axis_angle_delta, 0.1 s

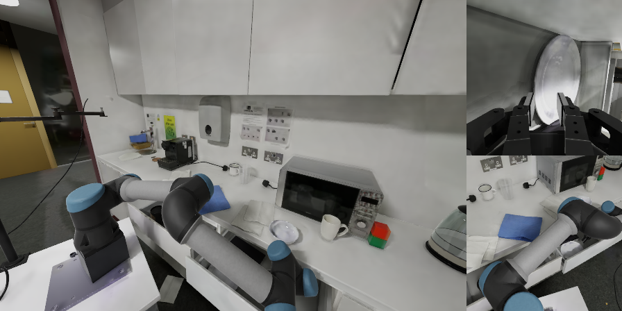R 577 302 -150, -80 -7 -60, -60 -5 80, 27. Camera 774 -135 585, -51 80 -31, 84 55 3

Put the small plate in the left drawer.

position: -0.2 -0.1 -0.4; rotation: -0.50 0.64 0.59 0.1; gripper: 2.6
